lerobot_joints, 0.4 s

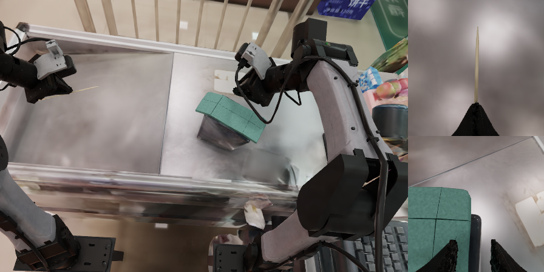R joints -2 101 93 -62 -34 -61, 396 -148 198, 30 55 -78, 90 -44 3, 29. L joints 24 110 90 -66 35 86, 379 292 122, 26 -51 -82, -90 -44 -1, 1. Camera -3 1 708, 44 -11 -89, 4 -99 14
{"right_j1.pos": -2.5, "right_j2.pos": 101.0, "right_j3.pos": 92.6, "right_j4.pos": -62.3, "right_j5.pos": -34.4, "right_j6.pos": -61.2, "right_grip.pos": 31, "left_j1.pos": 23.8, "left_j2.pos": 110.5, "left_j3.pos": 89.5, "left_j4.pos": -66.2, "left_j5.pos": 35.0, "left_j6.pos": 86.3, "left_grip.pos": 1}

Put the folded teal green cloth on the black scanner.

{"right_j1.pos": -4.1, "right_j2.pos": 98.5, "right_j3.pos": 95.6, "right_j4.pos": -66.9, "right_j5.pos": -31.6, "right_j6.pos": -54.2, "right_grip.pos": 32, "left_j1.pos": 16.0, "left_j2.pos": 104.8, "left_j3.pos": 86.4, "left_j4.pos": -65.0, "left_j5.pos": 35.2, "left_j6.pos": 83.6, "left_grip.pos": 0}
